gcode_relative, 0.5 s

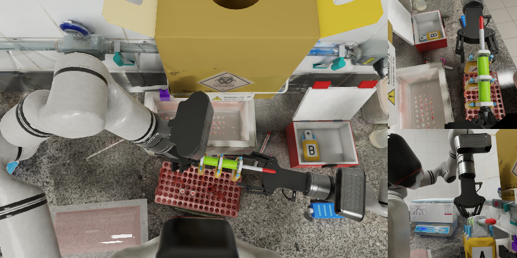R 220 -115 273, 20 98 -5, 98 -20 1, 59. L 246 9 295, -8 -39 -92, -98 20 0, 8. Camera 149 5 845, 29 0 -96, 1 -100 0

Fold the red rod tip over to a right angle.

T1 G91 G1 X-9.7 Y-45.2 Z17.4 A-5.7 B1.7 C-0.6 S38.0
T2 G91 G1 X0.0 Y0.0 Z0.0 A0.0 B0.0 C0.0 S0.0
